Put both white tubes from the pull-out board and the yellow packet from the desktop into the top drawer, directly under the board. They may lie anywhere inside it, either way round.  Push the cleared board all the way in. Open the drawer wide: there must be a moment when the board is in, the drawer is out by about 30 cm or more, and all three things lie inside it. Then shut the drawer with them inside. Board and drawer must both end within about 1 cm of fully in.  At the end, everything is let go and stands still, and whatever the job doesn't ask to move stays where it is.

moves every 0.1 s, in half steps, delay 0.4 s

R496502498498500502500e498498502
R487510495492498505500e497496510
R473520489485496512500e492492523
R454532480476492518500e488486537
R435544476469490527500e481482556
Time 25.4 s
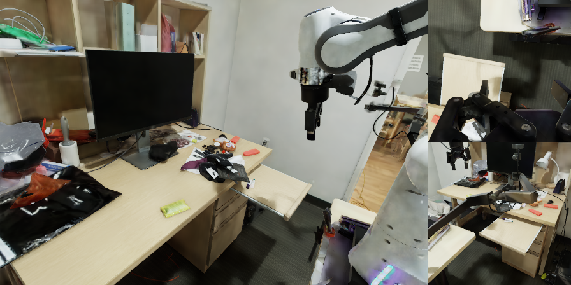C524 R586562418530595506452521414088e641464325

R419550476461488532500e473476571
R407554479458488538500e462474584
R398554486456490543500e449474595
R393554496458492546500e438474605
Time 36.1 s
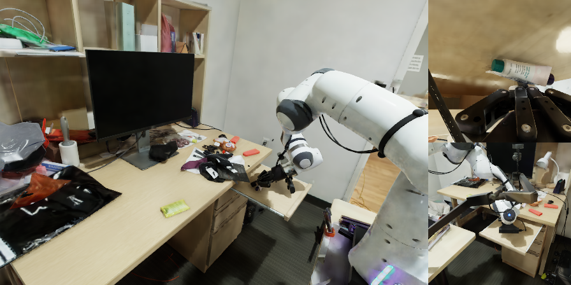C524 R565664488422562507490499401000e574533416

R525460489503496506500
R519444490503494508500e498476496
R515428490503494508500e493466493
R509436489489508493514
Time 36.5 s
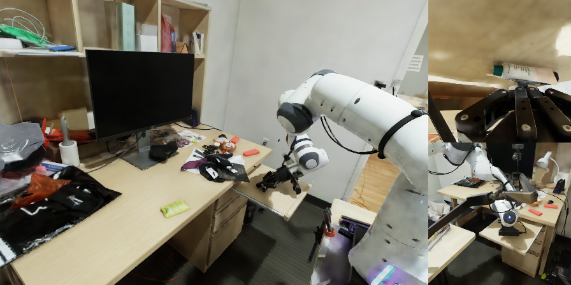C524 R571664487422563507490499401000e575534417

R501448488476524478508
R490458485463538467515
R485462485456544462506
R486464483454548460516
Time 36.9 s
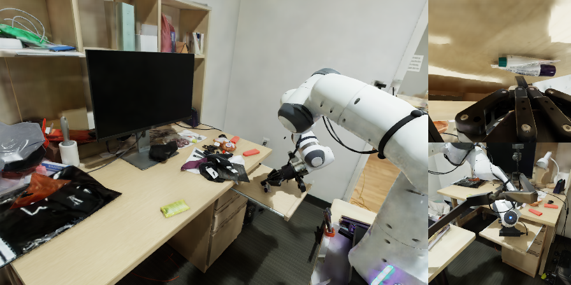C524 R576660488422562508489499401001e574533416

R492466485454550458508
R501470486460554460516
R505472487464558459509
R507476487472562461518
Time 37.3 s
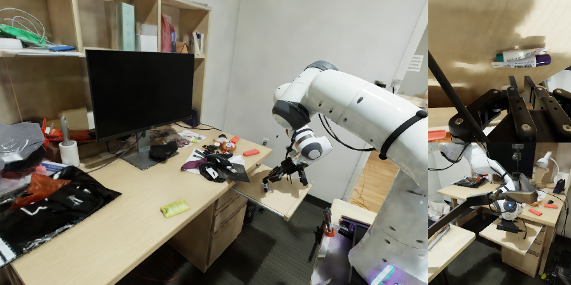C524 R578657489435576508471486405018e567529411

R509478487478566462510
R509478487484568461519
R509480485486568459510
R511482485486568457519
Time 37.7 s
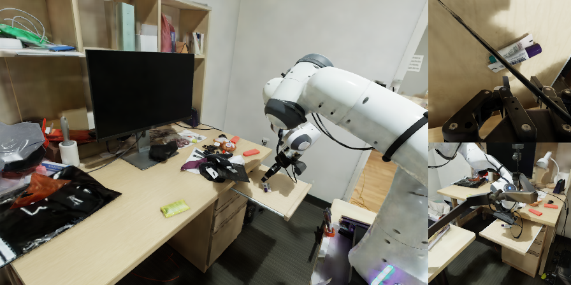C524 R578655490454588506446478418035e559526403

R513484487486568457510
R515490490491548469509
R513496493494528480500
R514500497497512490500
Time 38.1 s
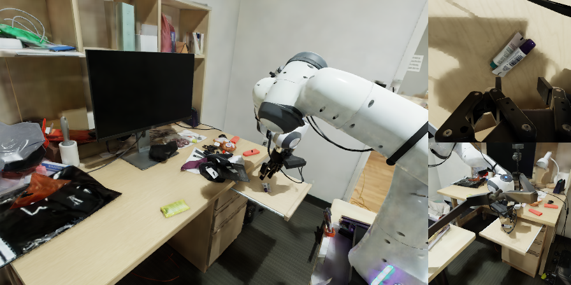C524 R579653490479597510416487447055e551526393

R516500498497506494500
R512498499
R506498497
hold
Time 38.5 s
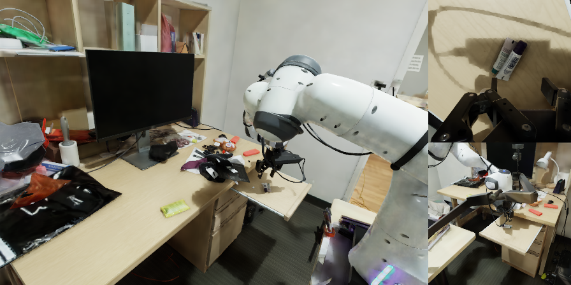C524 R579652489495599509405498468064e546528387

Re507486507
Re507486507
R496498498
R494500499
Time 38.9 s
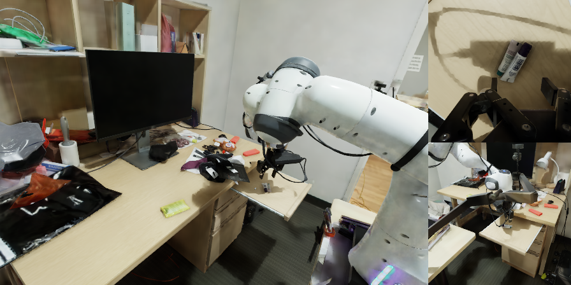C524 R581652489498600509405501470064e546529386

R492500497
R492498497
R494498499
R496496498
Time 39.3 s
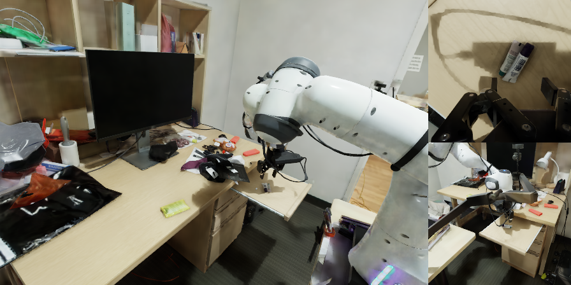C524 R582652489500600509405502470064e546529387

hold
hold
R504502496
R504504496
